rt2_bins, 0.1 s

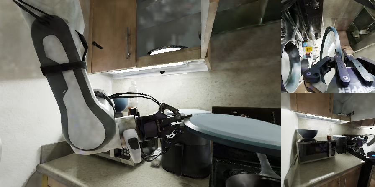R 431 -233 311, 54 -82 19, -13 14 98, 12. Camera -30 -286 359, 90 43 7, 43 -90 1

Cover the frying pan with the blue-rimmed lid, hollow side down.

0 129 125 126 127 130 127 254
